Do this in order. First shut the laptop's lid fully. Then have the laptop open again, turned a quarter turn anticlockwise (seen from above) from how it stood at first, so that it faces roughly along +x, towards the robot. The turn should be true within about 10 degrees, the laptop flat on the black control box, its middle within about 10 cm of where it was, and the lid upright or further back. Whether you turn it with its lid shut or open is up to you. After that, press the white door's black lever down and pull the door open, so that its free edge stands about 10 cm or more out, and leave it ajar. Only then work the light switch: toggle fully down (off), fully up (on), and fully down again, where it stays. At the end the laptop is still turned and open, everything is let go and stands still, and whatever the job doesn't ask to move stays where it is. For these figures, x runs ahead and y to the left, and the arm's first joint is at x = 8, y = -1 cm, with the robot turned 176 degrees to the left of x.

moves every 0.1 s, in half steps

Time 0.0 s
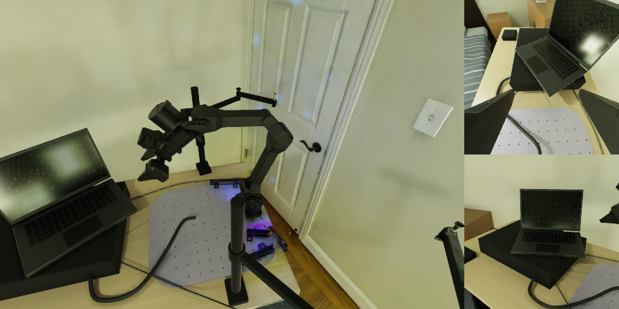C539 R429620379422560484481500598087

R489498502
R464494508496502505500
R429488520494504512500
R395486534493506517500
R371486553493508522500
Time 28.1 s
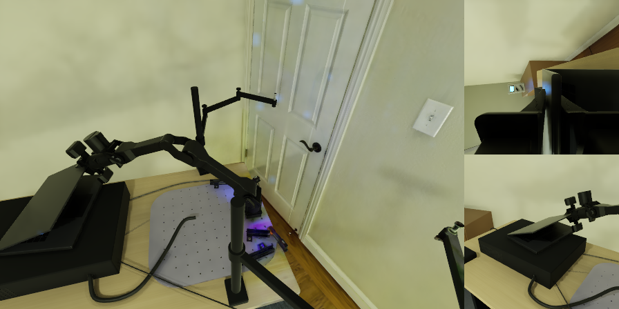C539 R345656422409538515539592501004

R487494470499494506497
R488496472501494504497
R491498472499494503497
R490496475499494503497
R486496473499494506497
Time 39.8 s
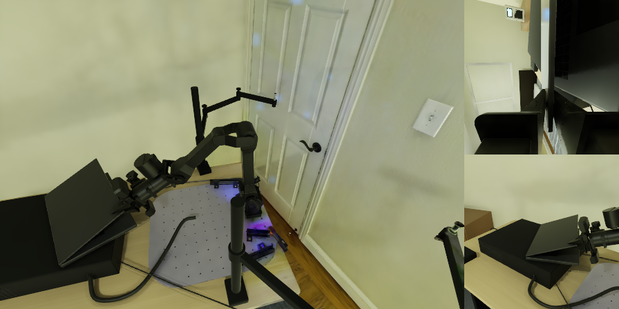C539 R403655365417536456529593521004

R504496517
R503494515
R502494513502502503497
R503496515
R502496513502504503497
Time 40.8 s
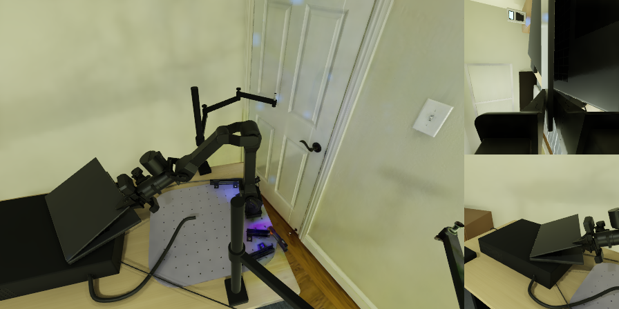C539 R406654369416535458528593522004

R501496516502504503497
R502496513
R500496510
R498494508
R497496507
R497496507
R497494507
R497496507
R497496507
R497496507
R497496507500502500522
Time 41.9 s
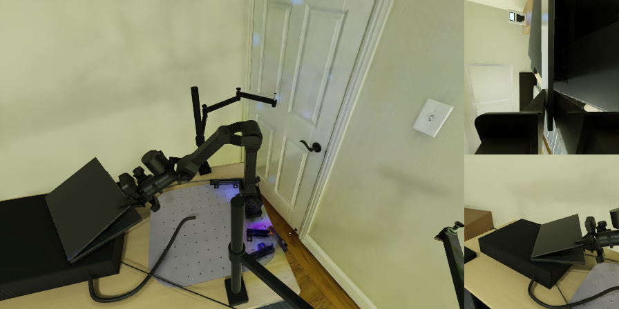C539 R406654370416534458527594523004

R497496507500502500522
R496496508501504502519
hold
R502502496
R502502499
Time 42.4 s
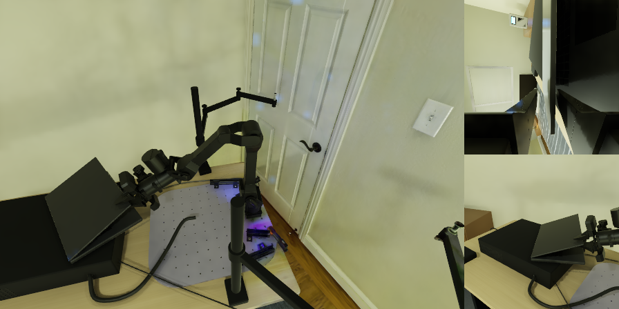C539 R406654372414534461527594523026

hold
hold
R495480493497500502510
R493458486495502506510
R484426477489506515513
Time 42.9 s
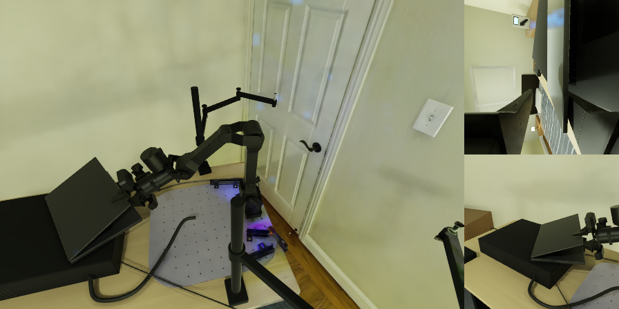C539 R405649370413531461525595521039

R477408474485510520505
R465392466480510528500
R458396463480512531500
R449404458480512531500
R441412453482512530500
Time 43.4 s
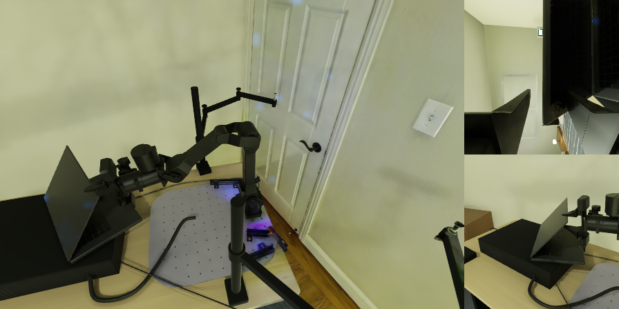C539 R394628361406507467505600505044

R455438466488508521500
R471466479494502512500
R480480485497500507500
R479480483497500507500
R479482483496500505500
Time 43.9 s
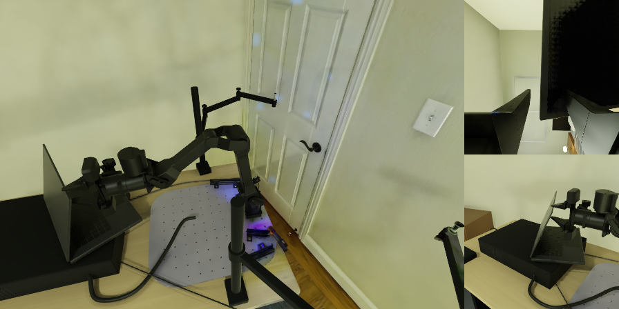C539 R387621354405497469497600500043

R479482483495500506500
R478480486496500508500
R486486490
R485488489
R481488484499498506500
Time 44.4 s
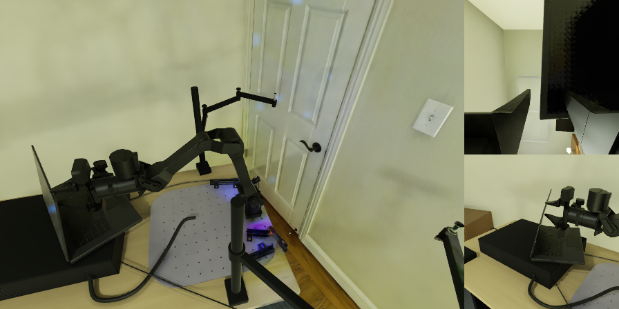C539 R382619351405493468493600498043

R478488481497498507500
R478490481497498507500
R479488480497498507500
R478490481497498507500
R478490481499498506500
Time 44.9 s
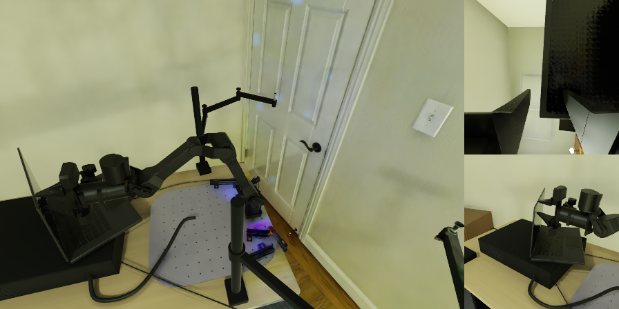C539 R376617346407488467488599496043

R484492487
R486494487498498504500
R484496484
R483496483498498504500
R483496485
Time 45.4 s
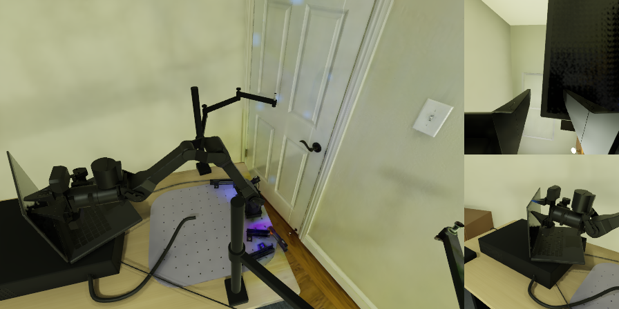C539 R372617342407485465486599495043

R484498487498500504500
R486498487
R488498489498500504500
R490496490
R490498492499498503500
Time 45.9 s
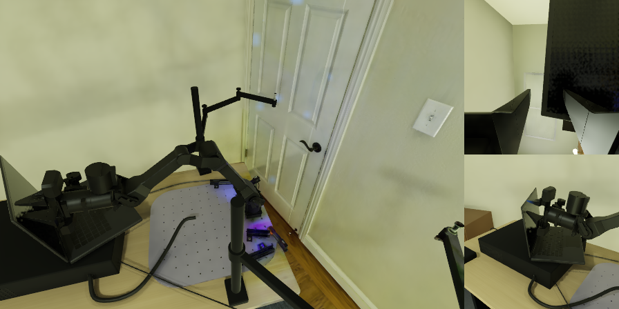C539 R369617339408482465484598494043

R490498492
R492498491
R493498493499500503500
R492498496
R497498495
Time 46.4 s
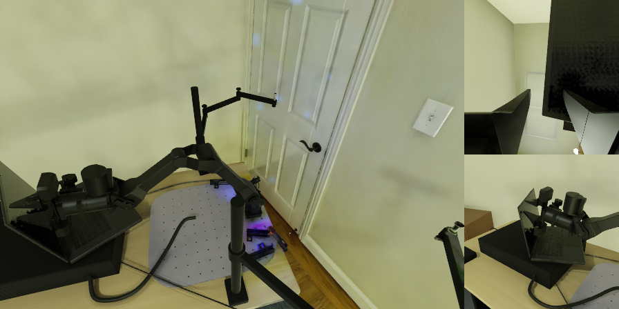C539 R367617338408481465482598493043

R503496501
R508496504
R508498504
R508496502
R509496503
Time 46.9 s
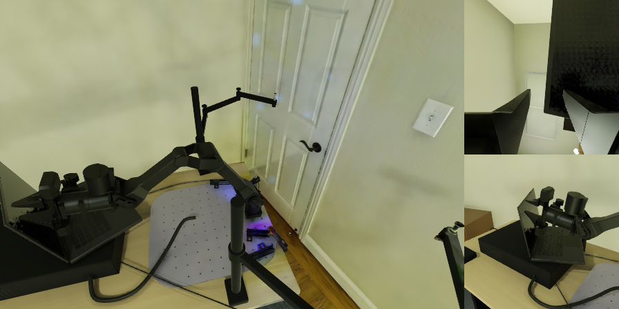C539 R368617338408481465482598493043

R509496503
R509496503
R507500503
R504500499
R502498499
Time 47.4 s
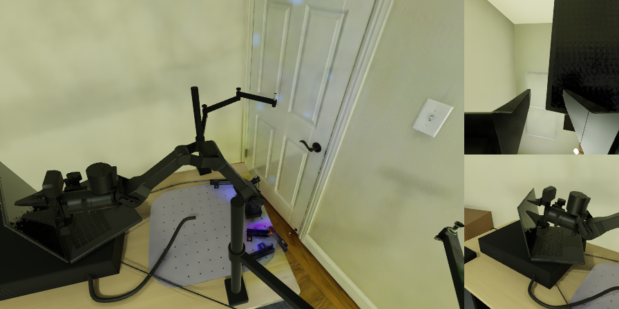C539 R370616339408481465482598493043

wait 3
R500498507
R503494525501504497500
R502488549503508493500
R506484576503512491500
R514480597504516488500
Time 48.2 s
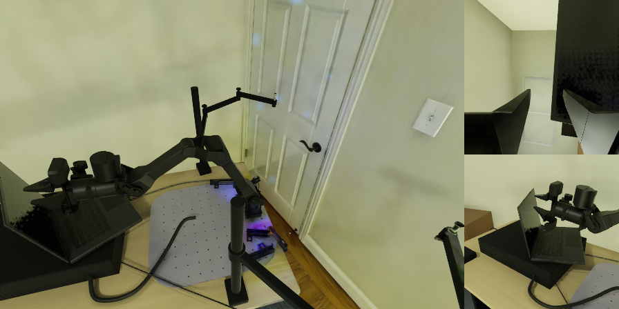C539 R371613351405486471486599496043

R523480618505520482500
R537480635504522481500
R553484648504526478500
R571490653503528476500
R591498653502530474500
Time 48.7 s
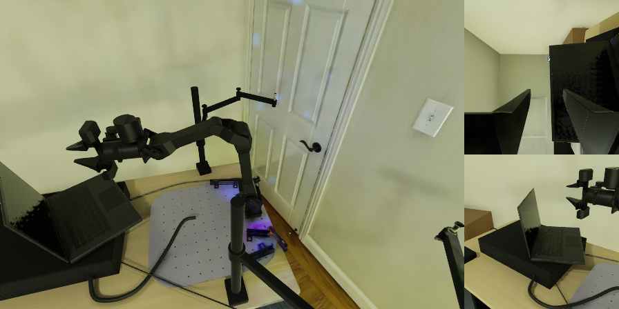C539 R384608386400504492504600501043

R612508651501532473500
R628518643500534471500
R643528630500534471500
R656540614497534471500
R662552595492534471500
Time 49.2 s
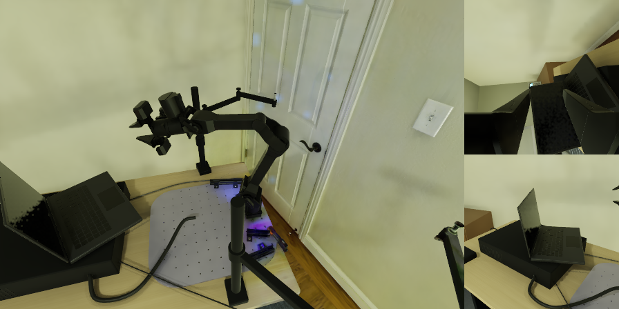C539 R419613420406528521527596495043

R664560576491534472500
R662566556491532472500
R657572537490532475500
R648578522489532476500
R638580509487530477500
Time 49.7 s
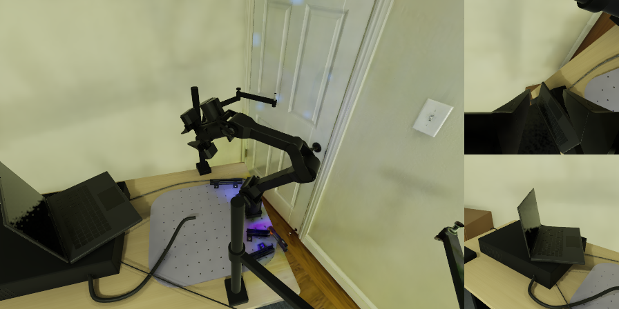C539 R459630431424549542544587477043

R623578498486526480500
R606574492488524482500
R587568486488522486500
R572558484490518490500
R556546486492514491500
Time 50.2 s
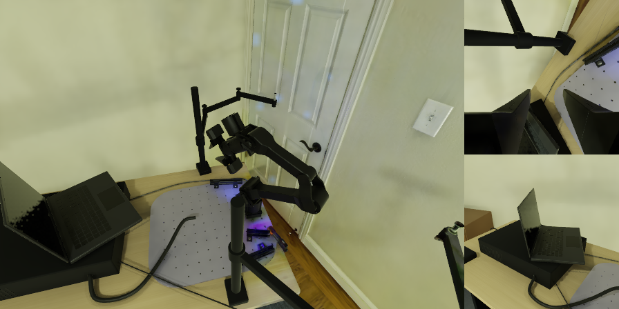C539 R483646428440562550548578460043

R539536490494510492500
R522520492497506495500
R509508496
hold
hold
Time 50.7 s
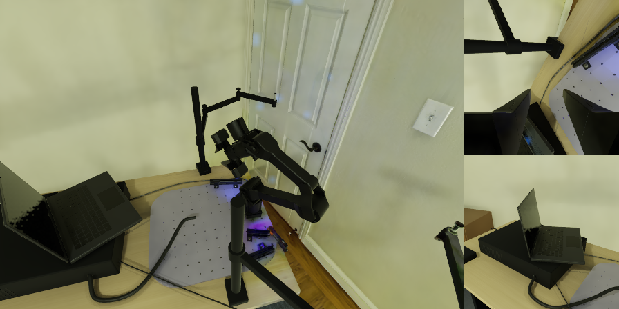C539 R487649427443564552548577458043

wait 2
R499500503
R496496512501504502500
R493490525501508502500
R490484538504512502500
R489478551504516502500
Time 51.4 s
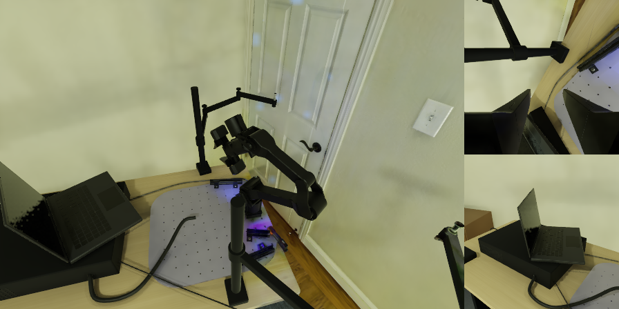C539 R486646432445562556544578456043

R489476566504518502500
R488472578507522503500
R491474593507526503500
R495476605508528504500
R504478619508530504500
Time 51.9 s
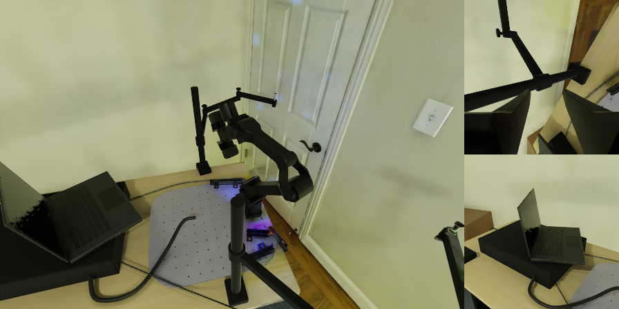C539 R483641454458559569533581451043

R511484629509532503500
R524488637511534502500
R537498645511536502500
R553506651511538502500
R570518651511538502500
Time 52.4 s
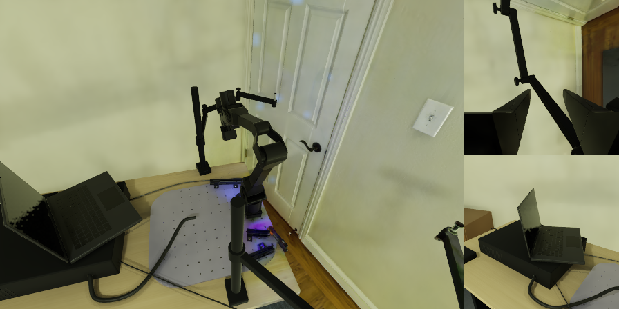C539 R491641490480552583516585451043

R585528648511538502500
R603542643511540502500
R618552632513540501500
R632562621512540499500
R643570605512540499500
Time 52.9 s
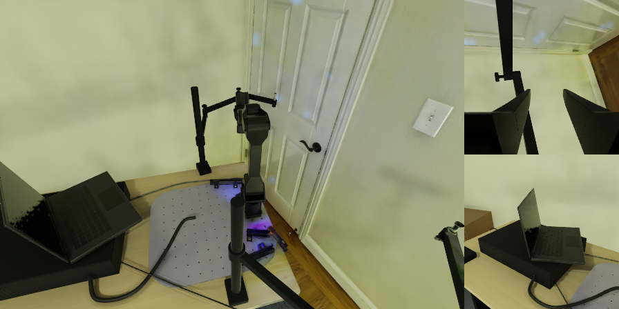C539 R519654523510543590500590457043

R652580587512538499500
R656586567512538499500
R658590549511536498500
R656592529511536498500
R651592510511534498500
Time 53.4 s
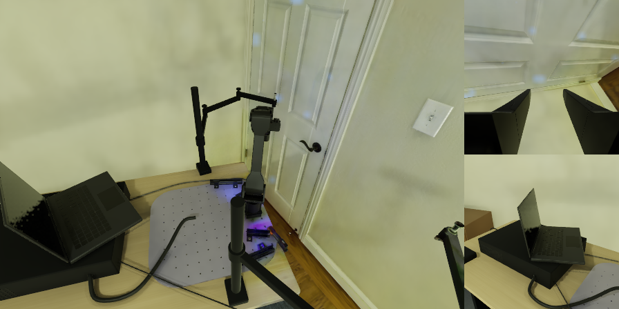C539 R557676536539535585489594467043

R643590496511532498500
R631588482509528499500
R619582472508526497500
R604576467506524498500
R587568464506522498500
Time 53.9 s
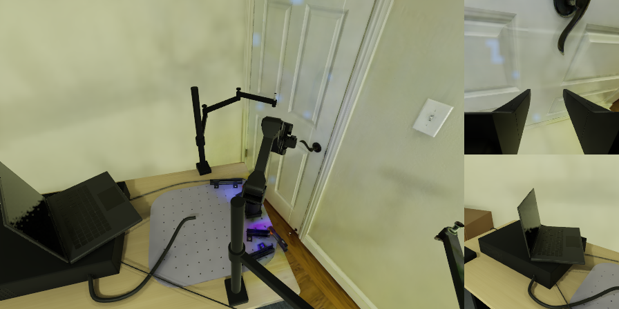C539 R585696531557529577484596476043

R571556466506518498500
R556544469503514498500
R539532476502510499500
R521518485
R510508493
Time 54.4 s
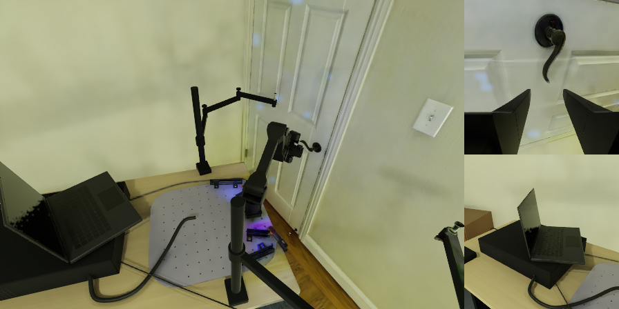C539 R597706524566526571483597481043

hold
hold
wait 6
R510504508
R517506515
R522506519
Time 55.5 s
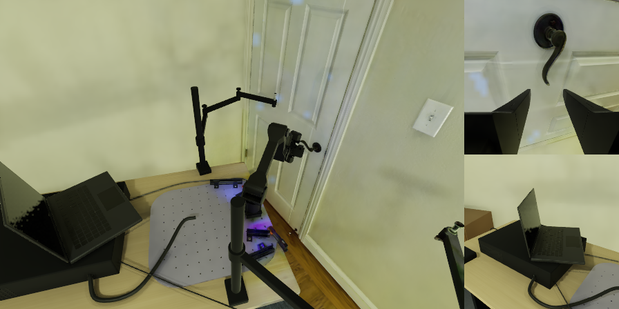C539 R599707526566526571483597481043

R522508519
R522506519
R522506519500502500500
R522506519
R517506515
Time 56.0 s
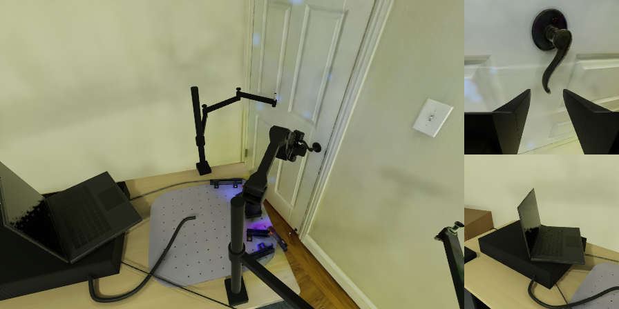C539 R605709531567526570482597481043

R519504514500502500493
R518506519500500500493
R520506522
R520506522
R522504521
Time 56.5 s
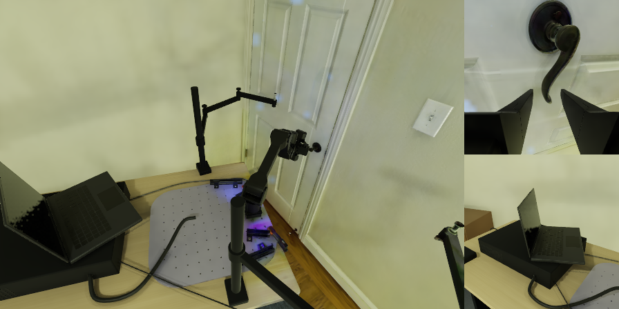C539 R609711535567526570482597481037

R521506520
R521506520
R516506516
R508512509488498494483
R501522504474494487483
